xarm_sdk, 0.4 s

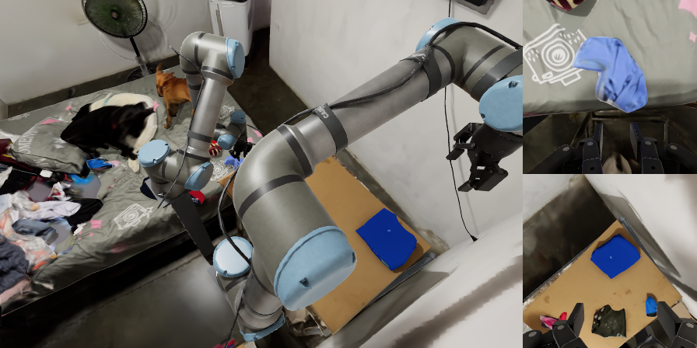R 502 -489 431, 0 1 -100, -72 -69 -1, 87. L 418 309 -226, 0 1 -100, 99 -17 0, 36. Camera -80 -450 939, 36 43 -83, 77 -64 1
right.set_servo_cartesian([502.1, -489.0, 431.2, -179.7, 0.2, -46.2])
right.set_gripper_position(845)
left.set_servo_cartesian([418.4, 308.7, -226.2, -179.8, -0.4, 80.1])
left.set_gripper_position(351)

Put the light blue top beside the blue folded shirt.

right.set_servo_cartesian([502.1, -489.0, 431.2, -179.6, 0.3, -46.2])
right.set_gripper_position(850)
left.set_servo_cartesian([433.9, 304.3, -258.4, -179.9, -0.4, 80.0])
left.set_gripper_position(354)
